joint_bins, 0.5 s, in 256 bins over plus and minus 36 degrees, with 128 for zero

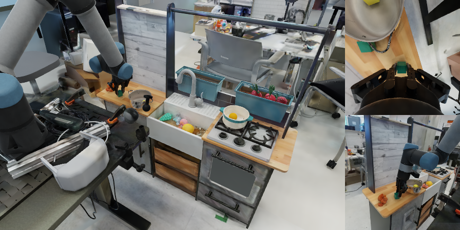R joints -184 -41 109 -160 -80 107, 591 136 41, 6 17 -98, -93 36 1, 27. Camera -203 -747 758, 66 43 -62, 54 -84 0

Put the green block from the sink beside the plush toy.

128 129 128 127 128 128 130
